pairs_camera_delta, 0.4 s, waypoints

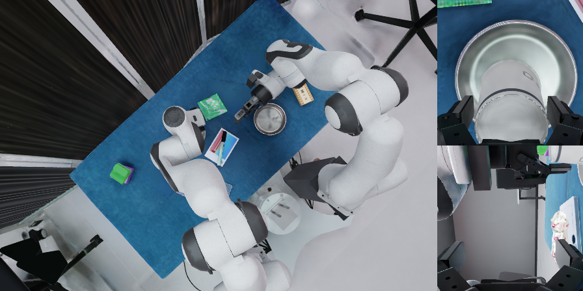R 68 -99 1352, -72 69 -7, 0 10 99, 85. L -135 -55 1450, 1 11 99, 37 92 -10, 68. Camera 1496, 0 -10 -99

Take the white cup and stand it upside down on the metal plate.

R: position x=+0 y=+0 z=+0 grip=+1 | L: position x=+0 y=+1 z=-3 rotation rx=+0.0 ry=-0.5 rz=+0.5 grip=-6
